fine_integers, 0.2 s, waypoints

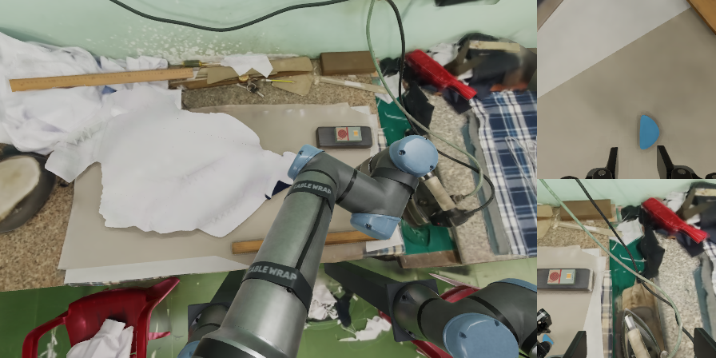R 370 -378 420, 48 -2 -87, -3 -100 0, 88. L 389 -129 64, 0 0 -100, -74 67 0, 36. Camera 291 159 748, 20 -6 -98, -9 -100 4
37028,-37814,41970,30313,-521,7829,8759,38899,-12867,6368,12787,-28638,28,3643

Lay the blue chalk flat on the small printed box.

37029,-37814,41973,30313,-522,7830,8760,37166,-12576,3435,12175,-28912,33,3638
